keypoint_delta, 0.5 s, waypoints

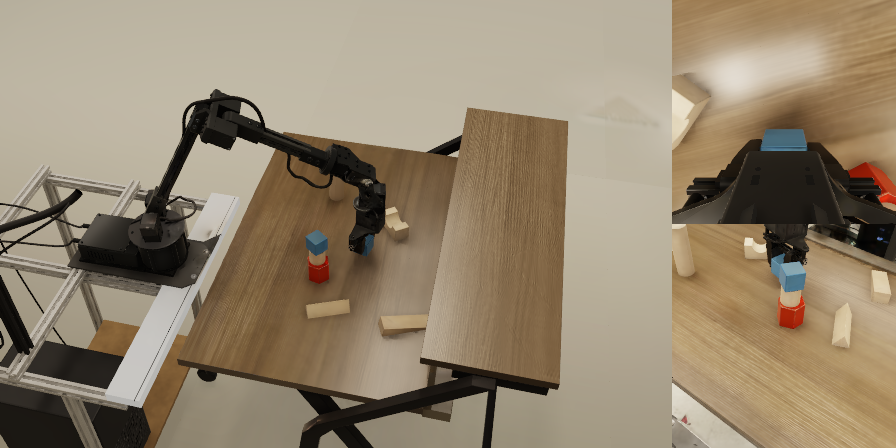R 48 1018 977, -1 100 0, -47 0 -88, 30. Camera 1057, 0 70 71, 100 0 0

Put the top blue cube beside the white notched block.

R500512503494499490505500511
